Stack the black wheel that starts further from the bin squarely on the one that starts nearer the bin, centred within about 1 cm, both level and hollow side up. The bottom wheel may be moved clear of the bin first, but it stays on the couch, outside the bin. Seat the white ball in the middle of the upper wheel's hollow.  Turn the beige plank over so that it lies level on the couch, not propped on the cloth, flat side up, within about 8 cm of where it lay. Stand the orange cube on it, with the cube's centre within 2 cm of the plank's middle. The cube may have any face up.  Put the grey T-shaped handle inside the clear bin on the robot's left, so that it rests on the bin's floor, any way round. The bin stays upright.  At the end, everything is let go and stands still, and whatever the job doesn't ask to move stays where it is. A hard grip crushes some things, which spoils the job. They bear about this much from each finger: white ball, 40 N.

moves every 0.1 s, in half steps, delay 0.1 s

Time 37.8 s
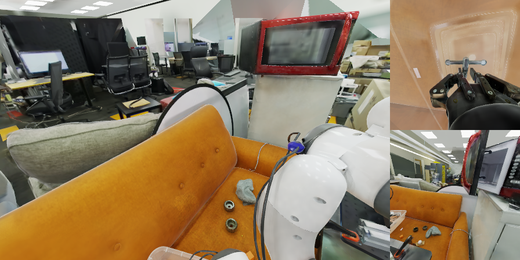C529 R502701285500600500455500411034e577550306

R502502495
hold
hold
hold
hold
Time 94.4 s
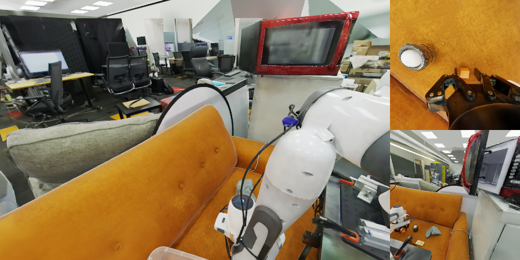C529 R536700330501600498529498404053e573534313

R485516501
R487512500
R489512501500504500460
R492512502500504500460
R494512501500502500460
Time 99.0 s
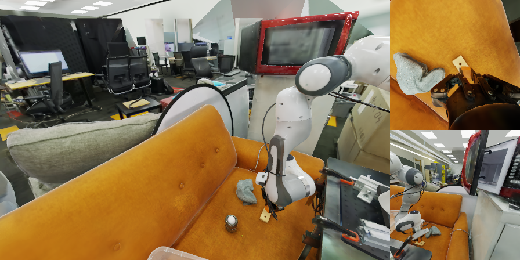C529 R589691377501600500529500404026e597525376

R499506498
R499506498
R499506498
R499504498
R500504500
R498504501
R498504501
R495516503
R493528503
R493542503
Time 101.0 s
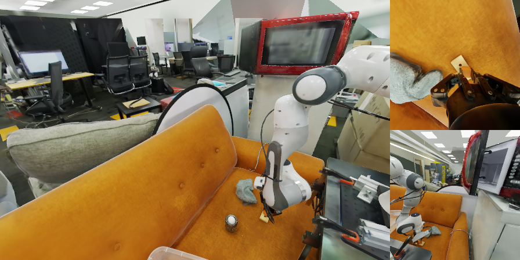C529 R588698376501600499528498404029e597532376

R503508505502498499516
R503504501502500499508
hold
R499496498
R500494500
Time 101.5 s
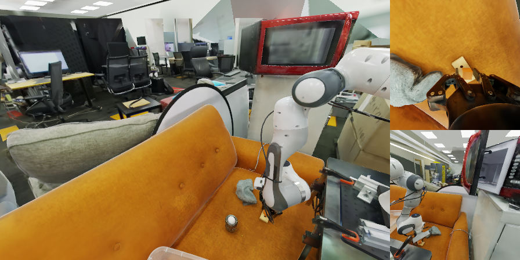C529 R588700377501600499528499404048e598534376

R500494500
R501494502
R501494502
R501494502
R501482502
R499468503
R497432504500502500505
R495396503500502500505
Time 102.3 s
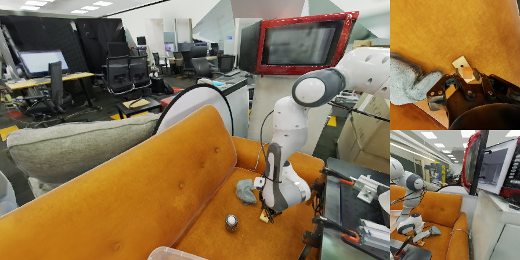C529 R588699377501600500529499404048e597532376

R488368508499502498517
R480350509499502498514
R477358507496502497515
R478372504494502496507
R489402501494502496500
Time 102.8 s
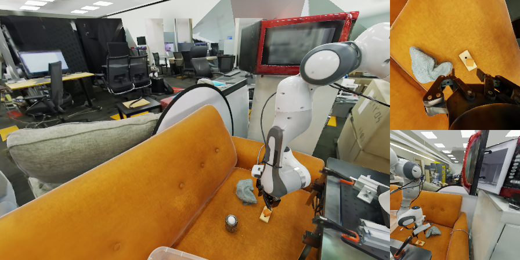C529 R583681382499600502529502404068e596515374

R497428499494502496500
R507456492494502496500
R515476489494504496500
R516486488496504495500
R515490489496504495500
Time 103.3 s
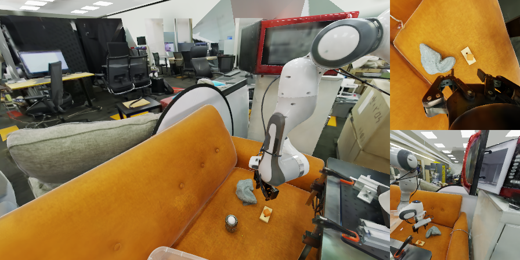C529 R580671384500600501530501405070e596504369

R512490488
R508490489
R505490491
R505490496
R504494498
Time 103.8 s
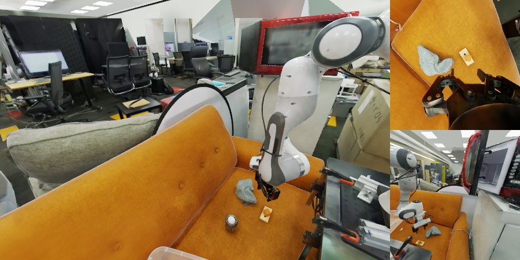C529 R581670382501600500529499404070e595503368

hold
hold
hold
hold
hold
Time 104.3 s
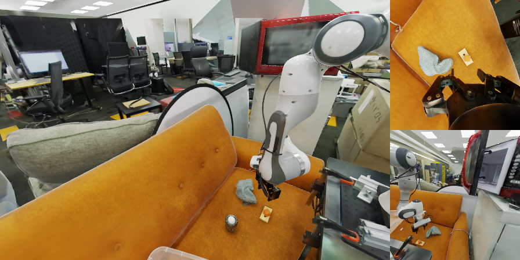C529 R582669382502600499528499404070e596501368

hold
hold
hold
hold
hold
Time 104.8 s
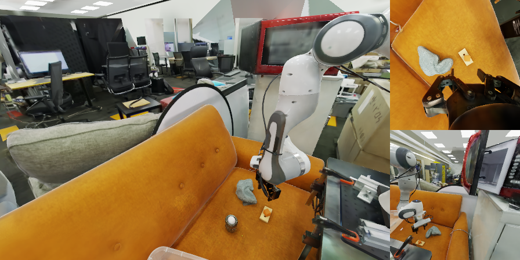C529 R582669382502600499528499404070e596501368

hold
hold
hold
hold
hold
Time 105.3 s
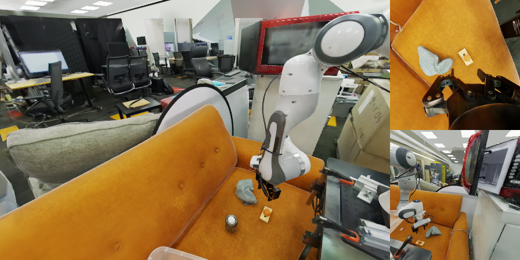C529 R582669382502600499528499404070e596501368

done
